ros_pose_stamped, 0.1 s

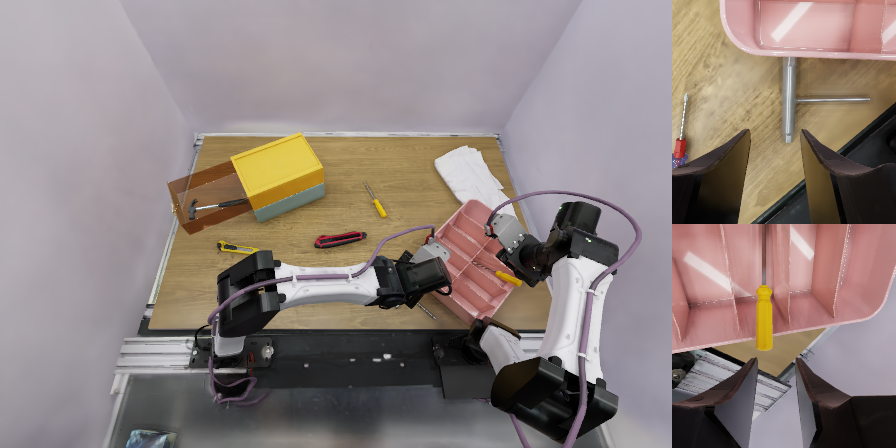R 162 -403 159, 37 -3 -93, 68 -68 29, 30. L 146 -137 92, 46 -42 -78, -70 -72 -2, 40. Camera -111 44 854, 50 -1 -87, -1 -100 0
right_pose: {position: {x: 0.1624, y: -0.4026, z: 0.1588}, orientation: {x: 0.900, y: 0.393, z: 0.168, w: 0.088}}
right_gripper: {position: 0.0305}
left_pose: {position: {x: 0.1459, y: -0.1369, z: 0.0923}, orientation: {x: 0.873, y: -0.358, z: 0.310, w: 0.115}}
left_gripper: {position: 0.0400}

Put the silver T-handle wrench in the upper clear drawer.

right_pose: {position: {x: 0.1622, y: -0.4025, z: 0.1587}, orientation: {x: 0.900, y: 0.393, z: 0.168, w: 0.087}}
right_gripper: {position: 0.0313}
left_pose: {position: {x: 0.1419, y: -0.1482, z: 0.0830}, orientation: {x: 0.866, y: -0.373, z: 0.308, w: 0.131}}
